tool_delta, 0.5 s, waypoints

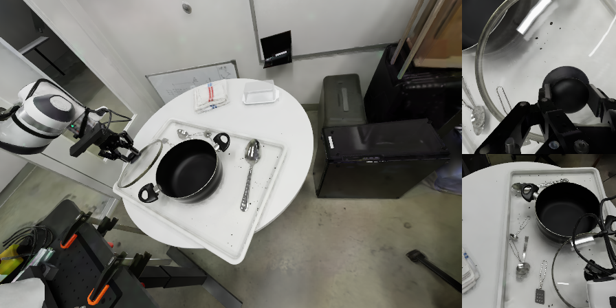R -544 479 397, 30 94 -14, -87 21 -44, 46. Camera 604, -22 80 56, 97 26 0

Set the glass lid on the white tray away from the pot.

R476526500476465486460
